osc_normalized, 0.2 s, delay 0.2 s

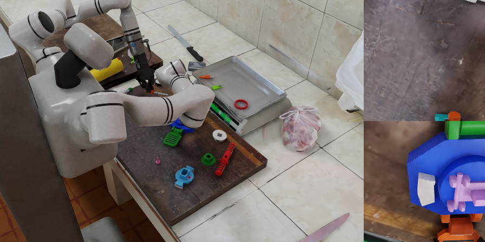R 448 50 61, 46 29 -84, -51 86 1, 49. L 321 144 136, -2 -49 -87, 90 38 -23, 13. Camera -221 -833 1010, 42 60 -68, 82 -58 0

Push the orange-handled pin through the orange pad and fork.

[-0.017, -0.014, -0.005, 0.000, 0.000, 0.000, -0.16, 0.055, -0.029, -0.135, 0.071, 0.055, 0.033, 1.00]
